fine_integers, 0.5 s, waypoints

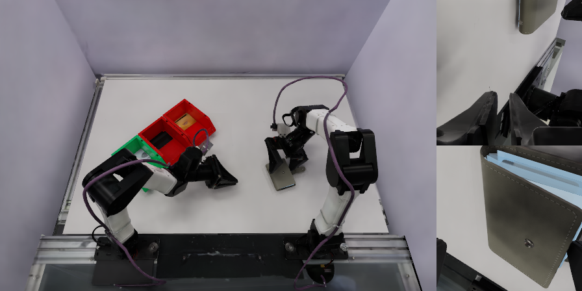R 268 -217 52, -16 40 -90, 29 -86 -43, 85. L 218 -42 59, 25 -86 -44, 14 -42 90, 11. Camera -166 12 948, 51 0 -86, 0 -100 0
26766,-21679,5159,-26659,-4390,1272,8543,21770,-4182,5907,20092,2987,1686,1135

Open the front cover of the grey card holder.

24898,-15918,9290,-25234,-3755,1343,8542,21751,-4203,5921,20085,3001,1669,1196
